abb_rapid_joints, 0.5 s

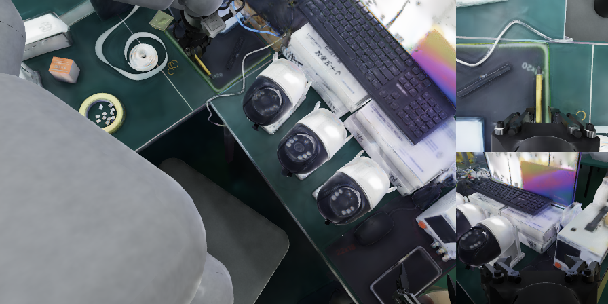R joints 84 -75 -85 116 4 -30 -80, 295 -447 218, 76 32 -57, 37 -93 -3, 89. L joints 153 57 -79 -74 -22 16 52, 478 247 25, -9 3 -100, -95 31 9, 23. Camera 104 -115 1075, 19 13 -97, 57 -82 0
T_ROB_R: MoveAbsJ [84.0,-74.7,-85.2,116.4,4.1,-30.1,-79.9], vmax, fine, tool0;
T_ROB_R: g_MoveTo 89.4;
T_ROB_L: MoveAbsJ [153.2,57.4,-78.8,-74.2,-21.6,15.7,52.4], vmax, fine, tool0;
T_ROB_L: g_MoveTo 23.3;

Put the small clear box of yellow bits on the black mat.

T_ROB_L: MoveAbsJ [142.5,54.2,-70.1,-84.9,-2.7,3.6,51.7], vmax, fine, tool0;
T_ROB_L: g_MoveTo 45.3;
